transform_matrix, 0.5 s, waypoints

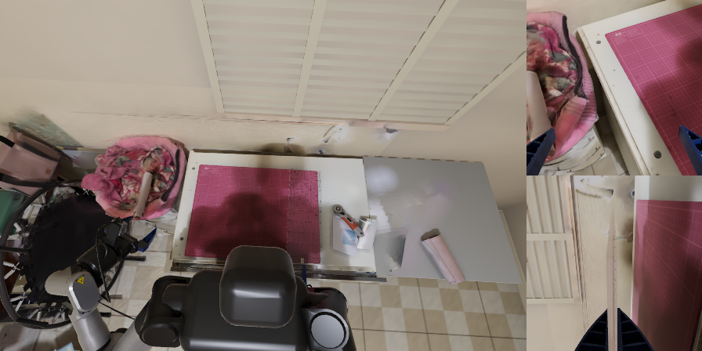R 133 -203 79, 100 0 0, 0 0 -100, 4. L 244 416 229, 75 -31 -59, -38 -93 1, 102. Camera 54 -29 1178, 40 1 -92, 5 -100 1
right matrix: -0.004 0.002 1.000 0.133 -1.000 0.001 -0.004 -0.203 -0.001 -1.000 0.002 0.079; gripper: 0.004
left matrix: 0.547 -0.378 0.747 0.244 -0.215 -0.926 -0.312 0.416 0.809 0.010 -0.587 0.229; gripper: 0.102

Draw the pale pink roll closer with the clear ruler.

right matrix: 0.006 0.000 1.000 0.133 -1.000 0.001 0.006 -0.202 -0.001 -1.000 0.000 0.047; gripper: 0.000
